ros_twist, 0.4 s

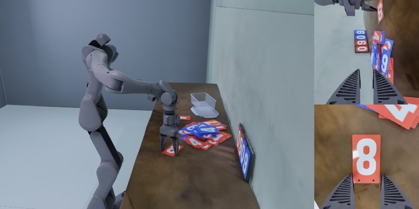R 463 -338 16, 0 0 -100, 90 -44 0, 81. L 481 94 145, 78 -59 -21, -17 13 -98, 37. Camera 535 -1768 830, -9 93 -34, 99 10 0

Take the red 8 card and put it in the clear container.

right_twist: {linear: {x: -0.001, y: 0.000, z: -0.003}, angular: {x: 0.00, y: 0.00, z: 0.00}}
right_gripper: {position: 0.081}
left_twist: {linear: {x: 0.000, y: 0.000, z: 0.000}, angular: {x: 0.00, y: 0.00, z: 0.00}}
left_gripper: {position: 0.036}
